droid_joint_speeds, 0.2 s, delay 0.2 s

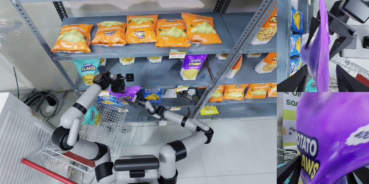R joints -54 55 -68 -117 50 -23 -5, 455 40 182, 46 88 11, 86 -47 19, 64. L joints 6 153 64 -107 96 30 -73, 442 57 280, 4 -40 -92, -100 -4 -3, 44. Camera -93 -9 1124, 52 -2 -86, -6 -100 -1

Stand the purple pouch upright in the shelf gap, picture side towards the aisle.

[0.02, 0.32, 0.17, 0.13, 0.56, -0.04, -0.50, 0.74, -0.28, -0.36, -0.39, -0.13, -0.39, 0.16, -0.14, 0.51]
